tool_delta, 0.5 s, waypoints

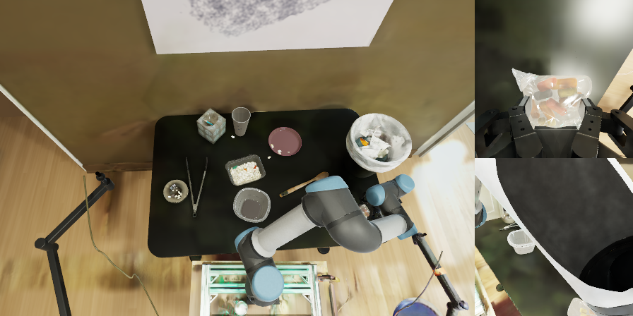R 630 1395 414, -23 96 -14, 35 -5 -94, 56. Camera 1496, 2 89 45, 100 -2 0

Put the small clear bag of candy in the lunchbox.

R306422476494529529460
